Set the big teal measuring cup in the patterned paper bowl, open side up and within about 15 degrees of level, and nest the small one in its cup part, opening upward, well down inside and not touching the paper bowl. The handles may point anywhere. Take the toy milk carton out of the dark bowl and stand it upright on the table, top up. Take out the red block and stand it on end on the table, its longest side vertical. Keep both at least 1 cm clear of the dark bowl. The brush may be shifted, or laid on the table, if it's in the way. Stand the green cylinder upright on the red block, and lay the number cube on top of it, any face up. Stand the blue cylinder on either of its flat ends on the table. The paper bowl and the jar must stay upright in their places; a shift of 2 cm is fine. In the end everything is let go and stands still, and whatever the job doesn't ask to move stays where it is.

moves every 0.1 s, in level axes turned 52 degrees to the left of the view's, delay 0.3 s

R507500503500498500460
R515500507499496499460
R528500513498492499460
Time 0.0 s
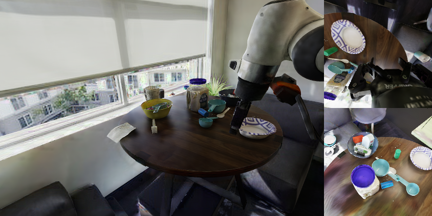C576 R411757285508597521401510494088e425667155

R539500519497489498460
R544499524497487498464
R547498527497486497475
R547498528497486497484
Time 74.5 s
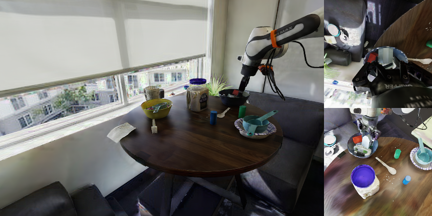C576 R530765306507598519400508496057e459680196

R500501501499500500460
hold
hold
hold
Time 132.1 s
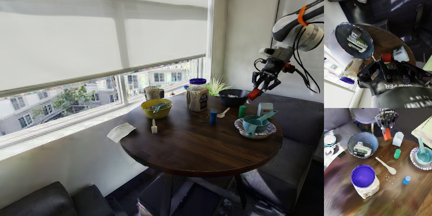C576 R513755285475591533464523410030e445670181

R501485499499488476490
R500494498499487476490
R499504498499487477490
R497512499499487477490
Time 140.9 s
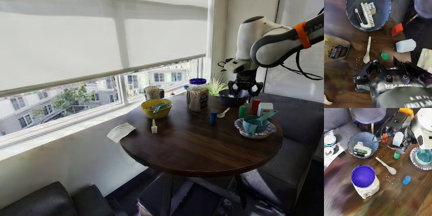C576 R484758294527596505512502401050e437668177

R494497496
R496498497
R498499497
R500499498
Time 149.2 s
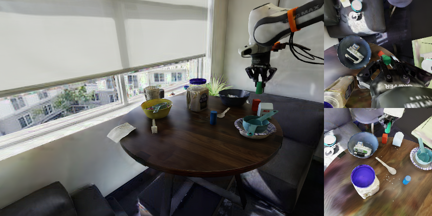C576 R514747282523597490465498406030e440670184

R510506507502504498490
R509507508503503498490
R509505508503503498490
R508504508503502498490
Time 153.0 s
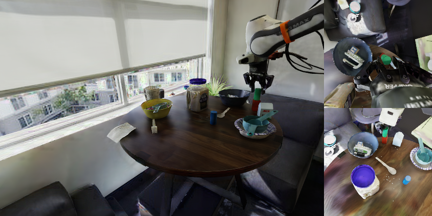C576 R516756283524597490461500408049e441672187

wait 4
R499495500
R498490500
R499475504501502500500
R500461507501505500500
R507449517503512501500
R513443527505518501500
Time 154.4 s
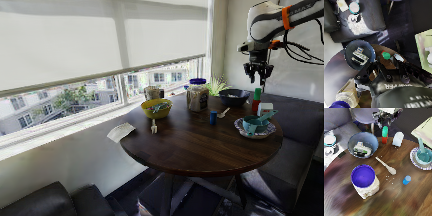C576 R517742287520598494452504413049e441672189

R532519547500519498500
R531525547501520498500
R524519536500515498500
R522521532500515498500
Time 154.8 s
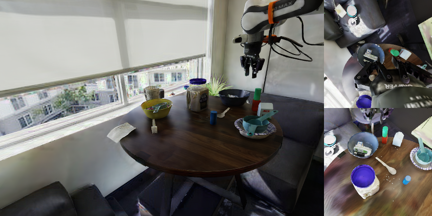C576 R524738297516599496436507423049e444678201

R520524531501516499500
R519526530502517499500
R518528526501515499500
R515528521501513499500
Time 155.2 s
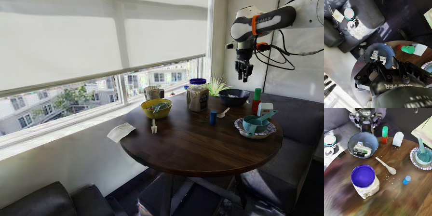C576 R530745307514599497425509434049e449687212

R511525518500510498500
R509519516501508498500
R507515514501506497500
R507512512501504497500
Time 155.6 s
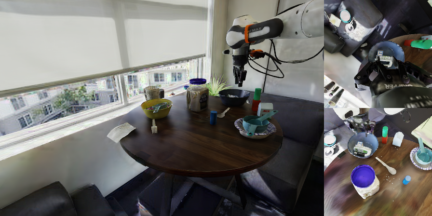C576 R534754312512599497417509445049e453694218

R506511510501503497500
R506511509501503497500
R505511508500503498500
R504511507500502498500
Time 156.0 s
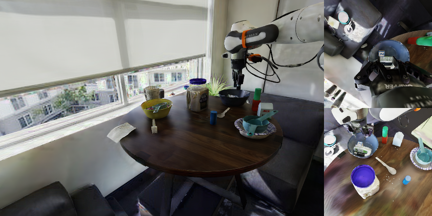C576 R536758313512599497414509449049e454697220

R504512507
R503509507
R503507506
R502505506
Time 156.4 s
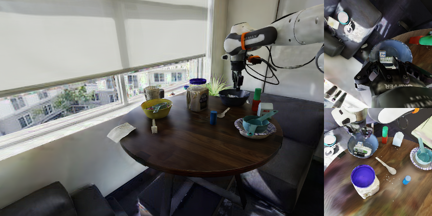C576 R536760314512599497414509450049e454698221

R502504506
R502504506
R502504506
R501504505
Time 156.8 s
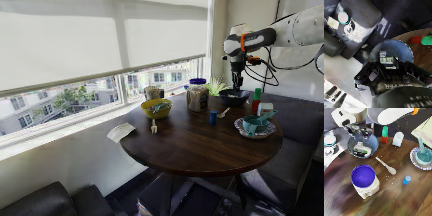C576 R537761314512599497414509450049e455698221

R501503504
R500501503
hold
R500498501
R501497500
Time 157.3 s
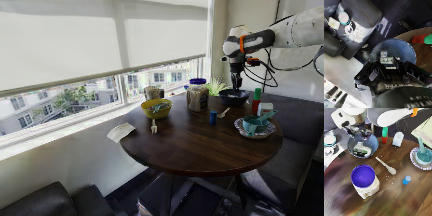C576 R537763315513599498413510451049e454699222

R502498499
hold
hold
hold
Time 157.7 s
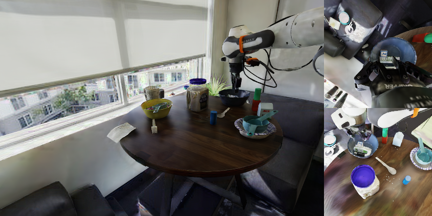C576 R537762316514599498413511451049e454699222

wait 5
R499502499500500500493
R500504498500500500493
R501509498500501500494
R501513498
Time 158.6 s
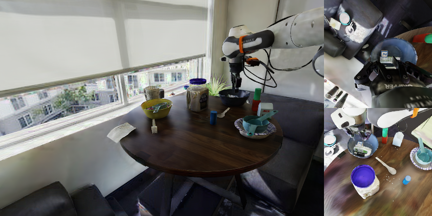C576 R537762316514599498413511451048e454699222

R502518498
R502520498
R501516498
R501515498
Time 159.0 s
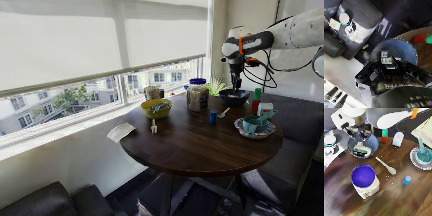C576 R538764315514599497413511451042e454700222

R500513499
R499512499
R499513499
R498513499
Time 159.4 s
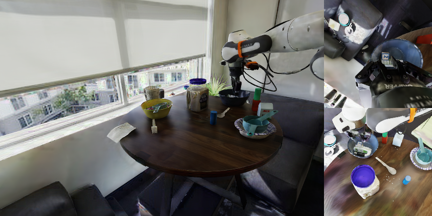C576 R539768315515599496413511452042e455701223

R498513499
R498511499
R498510500
R498507500
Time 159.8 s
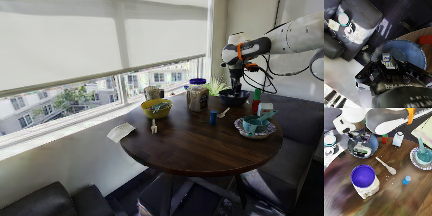C576 R539771315515599496413511452042e454701223

R497506500
R497504500
R497504500
R497504500
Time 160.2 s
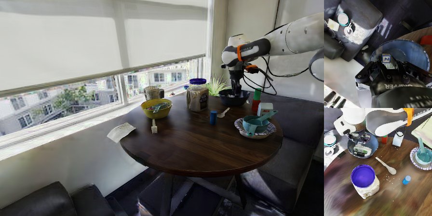C576 R540773315515599496413511452042e454701224

R497504500
R497503499
R497501498
R497498497
R497497497
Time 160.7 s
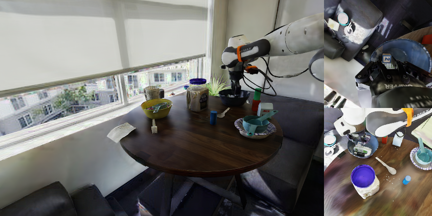C576 R540774315515599497413511452042e454701224

R498496498
R498497498
hold
hold
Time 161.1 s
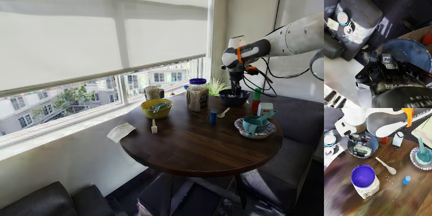C576 R539774315515599497413511453042e454701223

hold
hold
hold
R501500501
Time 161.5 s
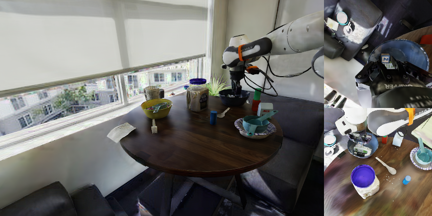C576 R539773315514599498413511453042e453700223

R501500501
R501500501
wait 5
R501500501499500500460
R501500501499500500460
R501500501499500500460
R501500501499500500469
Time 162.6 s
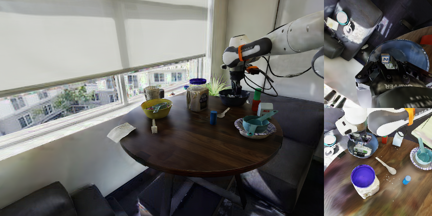C576 R538774315514599498413511452041e453700223

R501500501499500500469
R502500501499500500469
hold
hold
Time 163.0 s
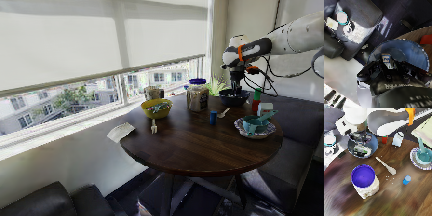C576 R538774315514599498413511452031e453700223

hold
hold
R501497498
R501494497
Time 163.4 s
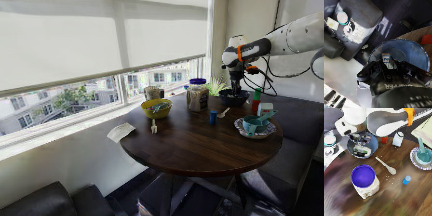C576 R539774315514599497413511452031e454700223

R500482495
R498471492
R493454486
R489441479
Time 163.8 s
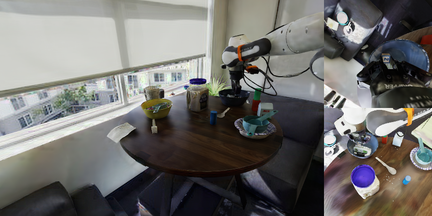C576 R539773315514599497413511452031e454701223

R480431470
R472427464
R463431456499500501490
R456440448
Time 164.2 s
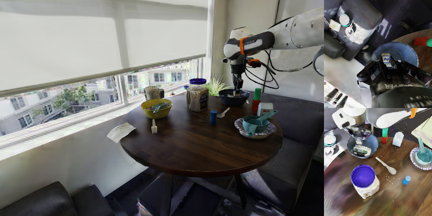C576 R539762313515599496413511452031e454698221

R455457447
R455472448500501503490
R458485452500501504490
R465497461500501504490
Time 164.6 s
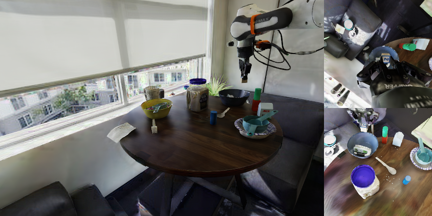C576 R533740303517598495414513451031e449687212

R468505465501501504490
R472511469501501503490
R474513472
R477513478
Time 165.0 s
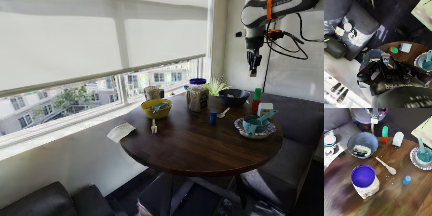C576 R525731293517598494414512451031e443678200

R482515484503501502490
R485517488503500502490
R488519491503500501490
R490520493
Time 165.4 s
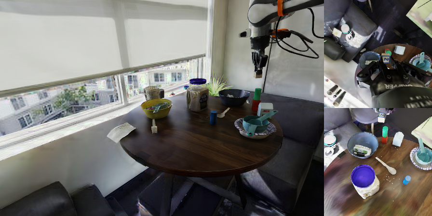C576 R520731286516598492413510451031e442674193

R490518495
R490517496503501501490
R491517496503501501490
R491514496503500501490
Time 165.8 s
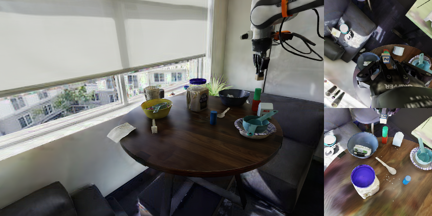C576 R519734285515599492413509451031e441673190

R491512496503500501490
R491509496503500501490
R492508497503500501490
R492507497503500501490
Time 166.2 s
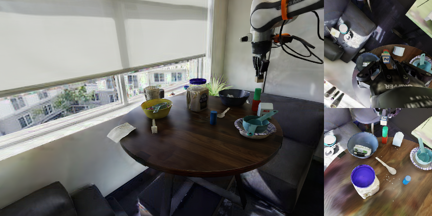C576 R518736284515599492413509451031e441673190

R492507497503500501490
R492508495
R493509494
R495510494
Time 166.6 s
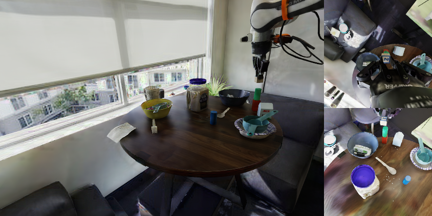C576 R518736285515599493413510451031e441672189

R498508496
R500505498
R501502500
R502500501
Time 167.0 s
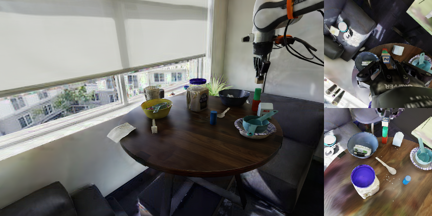C576 R516738284514599495413510452031e441671186

R502498502
R502498502
R502498502
R502498502
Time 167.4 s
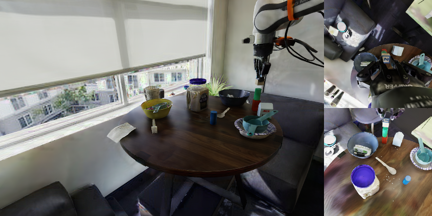C576 R516739283513599495413509452031e441671186

R502498502
R502498502
R502499502
R502500501
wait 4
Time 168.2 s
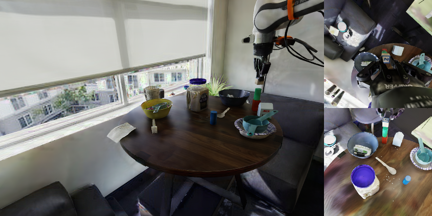C576 R516738283514599495413510452031e441671186

hold
hold
hold
hold
